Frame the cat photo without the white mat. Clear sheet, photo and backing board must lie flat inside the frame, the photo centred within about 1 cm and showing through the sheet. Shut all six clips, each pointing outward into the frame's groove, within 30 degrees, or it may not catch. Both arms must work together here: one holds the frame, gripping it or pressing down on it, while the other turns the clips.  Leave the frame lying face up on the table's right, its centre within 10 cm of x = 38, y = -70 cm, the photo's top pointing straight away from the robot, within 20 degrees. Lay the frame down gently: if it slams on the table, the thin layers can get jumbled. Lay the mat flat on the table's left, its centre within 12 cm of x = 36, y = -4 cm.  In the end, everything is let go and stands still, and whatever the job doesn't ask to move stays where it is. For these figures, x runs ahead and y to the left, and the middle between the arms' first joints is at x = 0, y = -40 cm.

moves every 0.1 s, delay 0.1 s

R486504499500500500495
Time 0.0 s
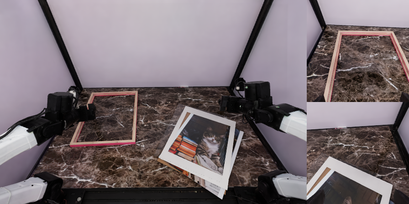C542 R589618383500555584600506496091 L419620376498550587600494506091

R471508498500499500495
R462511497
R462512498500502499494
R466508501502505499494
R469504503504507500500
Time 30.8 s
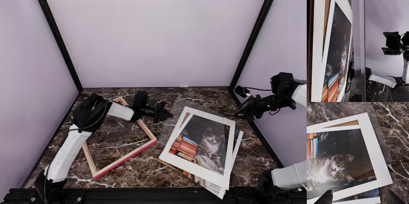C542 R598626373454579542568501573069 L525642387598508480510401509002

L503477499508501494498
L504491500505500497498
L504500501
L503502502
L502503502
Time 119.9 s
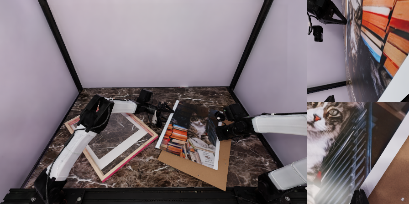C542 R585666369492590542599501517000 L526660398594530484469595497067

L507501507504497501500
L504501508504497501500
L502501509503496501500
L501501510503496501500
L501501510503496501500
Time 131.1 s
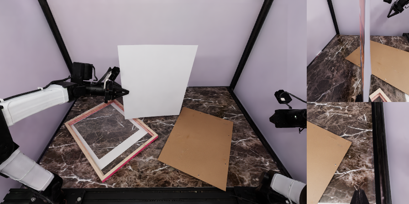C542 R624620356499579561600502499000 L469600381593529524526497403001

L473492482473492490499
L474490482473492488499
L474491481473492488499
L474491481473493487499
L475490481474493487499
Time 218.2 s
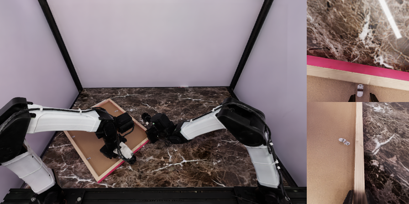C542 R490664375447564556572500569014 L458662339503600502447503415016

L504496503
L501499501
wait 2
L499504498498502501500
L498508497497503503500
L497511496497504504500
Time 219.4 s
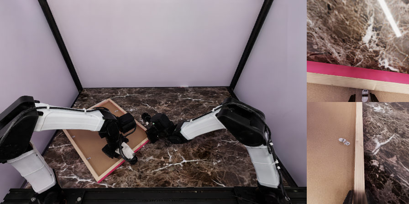C542 R490664375447564556572500569014 L458665339499600499444499417016

L497508496497503503500
L497506496498503502500
L498504497
L498503497
L498503497
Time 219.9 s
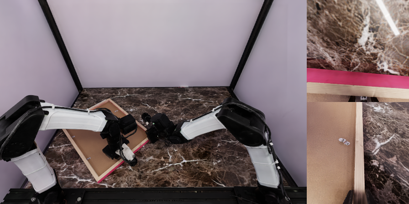C542 R490664375447564556572500569014 L458666338498600498442497419016

L498503497
L498503497
L498503497
L498503497
L498503497
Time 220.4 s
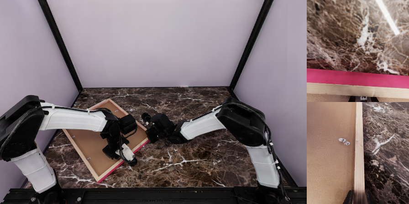C542 R490664375447564556572500569014 L458666338498600498441497419016

L498503497
L498503497
L498503497
L498503497
L498503498499500501491
L498503497499500501491
L498503497498500501495
L498503499
L498503499
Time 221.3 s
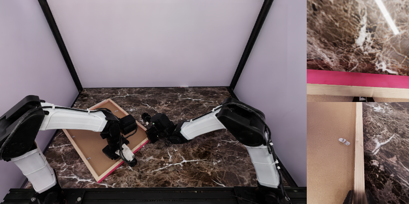C542 R490664375447564556572500569014 L458666338497600498441497419007

L499503499
L498503499499492501500
L497503499499484501500
L497503499500466501500
L497503499500449501500
L497503499500436501500
L497503499500430501500
L497503500500427501500
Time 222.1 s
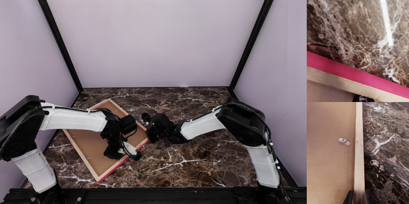C542 R490664375447564556572500569014 L458666338498600498486497401007

L497503500501425502500
L497503500501424502500
L497503500501424502500
L497503501501424502500
L497503501501424502500
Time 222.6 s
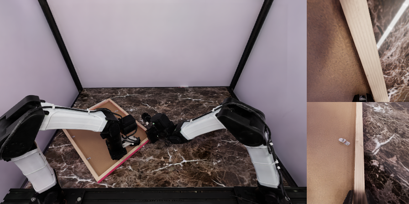C542 R490664375447564556572500569014 L458666338498600497563499423007

L497503501501436502500
L498504500501448502500
L497504500501444502500
L497504500501436502500
L497504500501427503500
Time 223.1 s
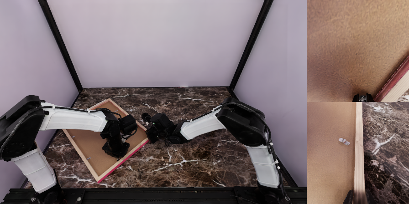C542 R490664375447564556572500569014 L458666338498600498598501479007

L497504501501423503500
L497504500501420502500
L498504500501419502500
L497504500501439502500
L497504500501460502500
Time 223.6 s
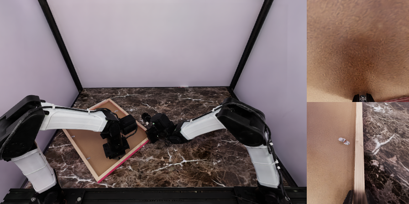C542 R490664375447564556572500569014 L458666338498600498580503559007

L497504500500478502500
L497504500500487502500
L497504500500492502500
L497504500500495502500
L497504500500496502500
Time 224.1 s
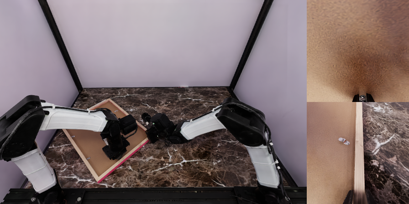C542 R490664375447564556572500569014 L458666339498600498570503572007

L497504500500496502500
L497504500500497502500
L497504500500497502500
L497504500500497502500
L497504500500497501500
L497504500500497502500
L497504500500497502509
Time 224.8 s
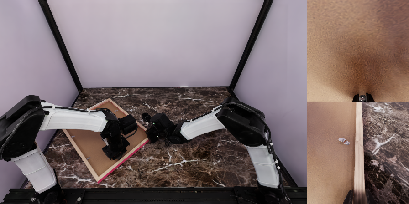C542 R490664375447564556572500569014 L458666339497600498569503572007

L497504500500497502509
L497504500500497501507
L499504502501497500500
L499504502501497500500
L499504502501497500500
L503493505504497496500
L506482508507497492500
L508473509509497489500
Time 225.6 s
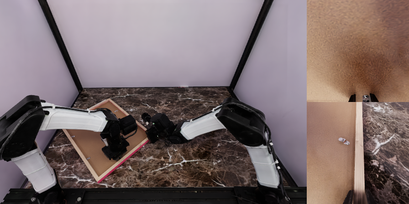C542 R490664375447564556572500569014 L457666338497600497569504572016

L510463511512497487500
L509462512512497488500
L506466510511497490500
L498477522506489493500
L492483534503481495500
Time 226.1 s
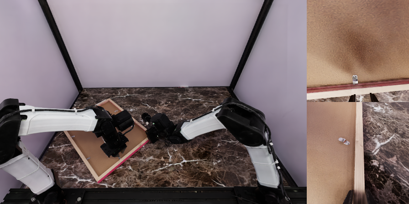C542 R490664375447564556572500569014 L460658339508600505569491571016

L488485547502474496500
L486485556501470497500
L490486541502478497500
L490486539501479498505
L488486539501479498505
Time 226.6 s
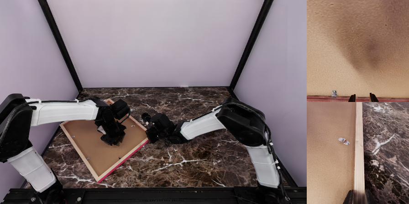C542 R490664375447564556572500569014 L456658353509599505549491587017

L491485538501481498500
L493487544501480499500
L499486545501481499500
L504486548501482499500
L509487548501483500500
